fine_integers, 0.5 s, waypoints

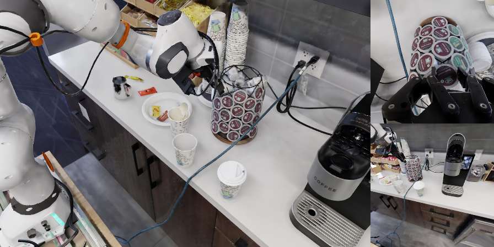R 641 -104 250, 50 -12 -86, 24 97 0, 44. Camera 13 -649 863, 48 55 -69, 75 -66 0
64115,-10388,25013,3203,25853,-827,4363

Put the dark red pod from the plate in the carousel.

64141,-10394,24740,3158,26107,-837,2973
